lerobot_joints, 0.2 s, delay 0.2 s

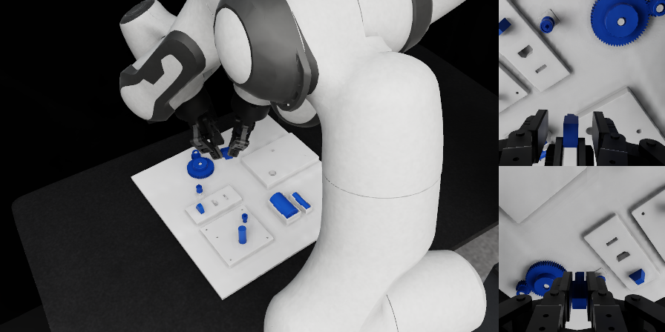R joints 22 22 15 -120 0 158 114, 508 156 131, 16 24 -96, -84 55 0, 11. L joints -14 17 14 -120 -25 123 -85, 529 189 134, -18 -29 -94, 84 -55 1, 34. Camera -178 507 884, 60 -34 -73, -51 -86 -2
{"right_j1.pos": 22.4, "right_j2.pos": 22.3, "right_j3.pos": 15.2, "right_j4.pos": -120.3, "right_j5.pos": -0.3, "right_j6.pos": 158.0, "right_j7.pos": 114.3, "right_grip.pos": 13, "left_j1.pos": -14.2, "left_j2.pos": 17.0, "left_j3.pos": 14.3, "left_j4.pos": -120.3, "left_j5.pos": -25.4, "left_j6.pos": 123.3, "left_j7.pos": -85.2, "left_grip.pos": 40}

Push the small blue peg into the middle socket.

{"right_j1.pos": 22.6, "right_j2.pos": 22.3, "right_j3.pos": 15.1, "right_j4.pos": -120.3, "right_j5.pos": -0.3, "right_j6.pos": 158.0, "right_j7.pos": 114.3, "right_grip.pos": 0, "left_j1.pos": -14.3, "left_j2.pos": 17.8, "left_j3.pos": 14.1, "left_j4.pos": -120.4, "left_j5.pos": -25.7, "left_j6.pos": 123.9, "left_j7.pos": -85.3, "left_grip.pos": 40}
